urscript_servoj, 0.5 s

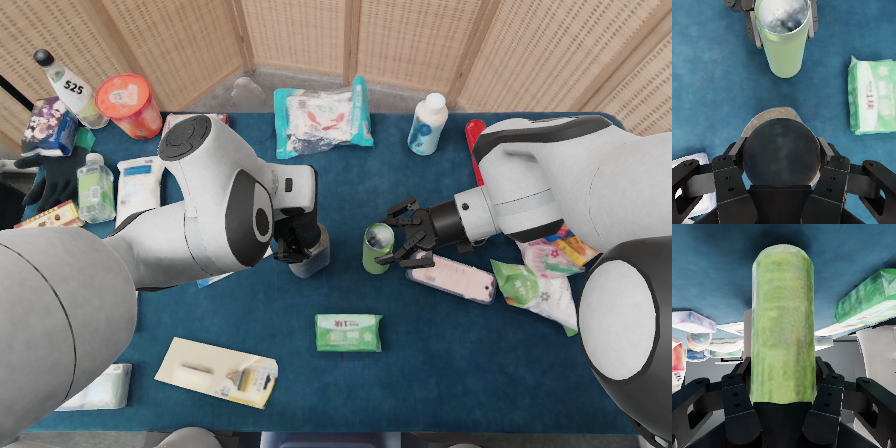R joints -4 20 0 -135 64 105 -18, 409 -76 111, -22 89 -40, -98 -22 4, 51. L joints -18 -8 -2 -152 -35 147 51, 401 64 154, 2 -34 -94, -100 -5 0, 57. Camera 146 -6 839, 38 2 -92, 5 -100 0
servoj([-0.0654, 0.3535, -0.0008, -2.3574, 1.1202, 1.8252, -0.3144]) # right
rq_move(101) # right
servoj([-0.3181, -0.1412, -0.0329, -2.6525, -0.6181, 2.5615, 0.8944]) # left
rq_move(83) # left

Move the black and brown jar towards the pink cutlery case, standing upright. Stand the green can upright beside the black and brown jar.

servoj([-0.0625, 0.3764, -0.0060, -2.3207, 1.1483, 1.8012, -0.3385]) # right
rq_move(221) # right
servoj([-0.3257, -0.1123, -0.0372, -2.6276, -0.6261, 2.5653, 0.8949]) # left
rq_move(202) # left
